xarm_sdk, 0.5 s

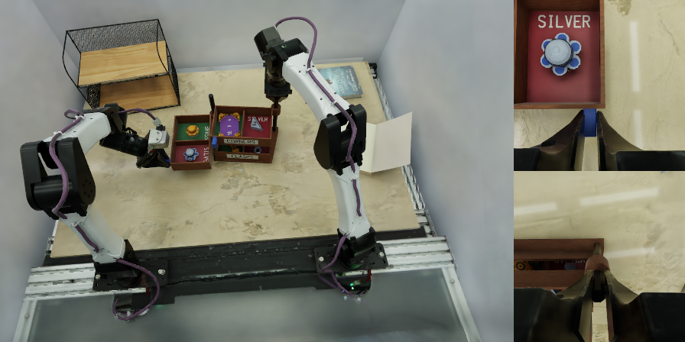R 479 -141 163, 47 -8 -88, -13 -99 2, 14. L 318 210 84, -3 -77 -63, -100 3 0, 12. Camera -166 -35 902, 47 -3 -88, -8 -100 -1
right.set_servo_cartesian([478.8, -140.6, 162.9, 178.6, -28.6, -6.7])
right.set_gripper_position(134)
left.set_servo_cartesian([318.1, 210.0, 84.3, 179.8, -50.7, -91.7])
left.set_gripper_position(115)

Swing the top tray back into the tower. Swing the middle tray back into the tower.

right.set_servo_cartesian([470.3, -130.0, 156.9, 180.2, -26.4, -6.3])
right.set_gripper_position(0)
left.set_servo_cartesian([295.1, 161.5, 90.6, 181.8, -51.7, -80.4])
left.set_gripper_position(0)
